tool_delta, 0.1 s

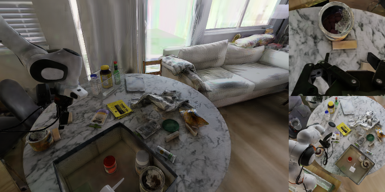R -395 490 472, -34 91 -23, -55 0 84, 88. Camera 556, 1 57 82, 100 -1 0

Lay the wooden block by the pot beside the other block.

R501500511500499499500
